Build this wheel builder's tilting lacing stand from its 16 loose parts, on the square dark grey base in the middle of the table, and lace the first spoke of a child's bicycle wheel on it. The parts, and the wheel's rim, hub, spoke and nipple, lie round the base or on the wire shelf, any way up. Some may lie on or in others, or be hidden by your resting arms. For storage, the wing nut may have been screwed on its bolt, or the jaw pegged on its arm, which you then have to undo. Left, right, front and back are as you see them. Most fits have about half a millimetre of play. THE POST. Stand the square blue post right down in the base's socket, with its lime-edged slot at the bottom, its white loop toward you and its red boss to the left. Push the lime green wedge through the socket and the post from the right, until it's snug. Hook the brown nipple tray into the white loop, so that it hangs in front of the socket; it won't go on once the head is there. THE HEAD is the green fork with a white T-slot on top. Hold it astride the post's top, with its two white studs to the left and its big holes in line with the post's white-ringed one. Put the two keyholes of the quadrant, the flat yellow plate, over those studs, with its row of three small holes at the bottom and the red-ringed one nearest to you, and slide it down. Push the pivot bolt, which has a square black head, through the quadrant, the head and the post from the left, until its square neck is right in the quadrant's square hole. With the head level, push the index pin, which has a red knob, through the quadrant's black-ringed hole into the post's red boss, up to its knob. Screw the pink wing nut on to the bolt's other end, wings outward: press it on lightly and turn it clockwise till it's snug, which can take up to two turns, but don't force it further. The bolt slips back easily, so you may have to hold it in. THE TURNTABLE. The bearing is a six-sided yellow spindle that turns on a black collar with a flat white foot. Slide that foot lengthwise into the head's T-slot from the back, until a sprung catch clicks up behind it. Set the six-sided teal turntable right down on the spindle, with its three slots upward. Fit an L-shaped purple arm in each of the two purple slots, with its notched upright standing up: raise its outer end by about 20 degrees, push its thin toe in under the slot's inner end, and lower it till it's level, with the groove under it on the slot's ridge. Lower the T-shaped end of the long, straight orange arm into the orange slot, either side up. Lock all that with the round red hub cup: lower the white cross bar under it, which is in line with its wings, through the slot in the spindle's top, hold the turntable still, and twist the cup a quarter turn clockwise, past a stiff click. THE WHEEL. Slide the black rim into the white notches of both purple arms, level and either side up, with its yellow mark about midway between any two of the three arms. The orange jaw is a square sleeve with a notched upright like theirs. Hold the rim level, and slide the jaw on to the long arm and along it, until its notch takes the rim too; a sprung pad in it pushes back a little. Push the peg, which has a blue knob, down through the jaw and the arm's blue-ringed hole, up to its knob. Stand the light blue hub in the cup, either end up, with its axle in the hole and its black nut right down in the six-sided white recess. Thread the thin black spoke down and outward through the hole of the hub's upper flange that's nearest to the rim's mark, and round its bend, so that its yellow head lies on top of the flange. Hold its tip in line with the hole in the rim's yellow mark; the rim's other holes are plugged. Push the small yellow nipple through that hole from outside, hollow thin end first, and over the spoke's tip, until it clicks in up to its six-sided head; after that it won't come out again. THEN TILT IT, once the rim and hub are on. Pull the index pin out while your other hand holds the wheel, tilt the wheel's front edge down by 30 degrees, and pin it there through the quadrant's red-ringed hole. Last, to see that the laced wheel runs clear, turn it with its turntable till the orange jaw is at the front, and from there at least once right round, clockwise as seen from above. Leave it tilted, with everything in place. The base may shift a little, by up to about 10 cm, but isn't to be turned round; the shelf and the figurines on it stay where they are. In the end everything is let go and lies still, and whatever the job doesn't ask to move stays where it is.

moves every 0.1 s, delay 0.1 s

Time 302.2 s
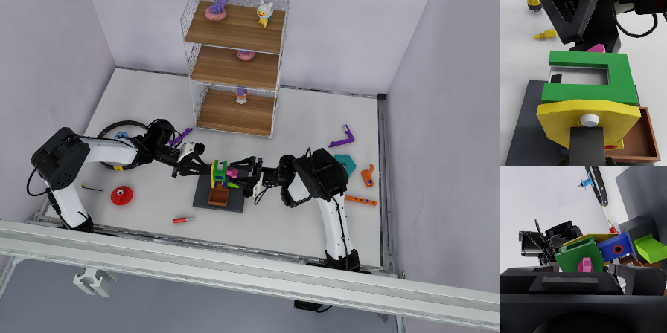C557 R484773421401499510495592461059 L466773423587549488489496401020

R500502500
R500502500
R500502500
R500502500
R500502500
R500502500
R500502500
hold
